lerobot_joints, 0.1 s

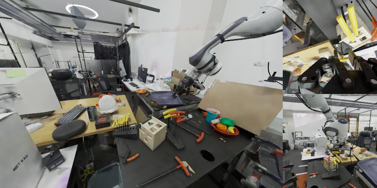R joints -51 34 40 -119 30 158 -90, 641 -74 311, 37 43 -83, -68 73 7, 28. Camera 324 529 564, 71 -61 -35, -65 -76 1
{"j1.pos": -51.3, "j2.pos": 34.3, "j3.pos": 40.2, "j4.pos": -119.4, "j5.pos": 30.1, "j6.pos": 158.5, "j7.pos": -89.6, "grip.pos": 33}

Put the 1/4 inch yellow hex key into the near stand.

{"j1.pos": -39.3, "j2.pos": 30.3, "j3.pos": 32.9, "j4.pos": -120.5, "j5.pos": 29.5, "j6.pos": 164.0, "j7.pos": -73.9, "grip.pos": 33}
